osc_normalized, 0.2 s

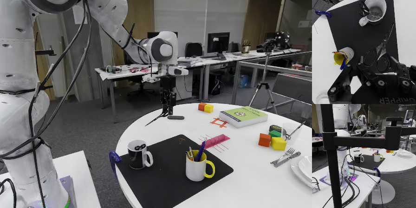R 529 77 234, -9 -15 -98, 17 97 -17, 65. Camera 123 -579 583, 43 82 -37, 88 -48 -2

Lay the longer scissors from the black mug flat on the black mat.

[0.063, 0.002, -0.161, 0.067, 0.128, -0.008, 0.42]
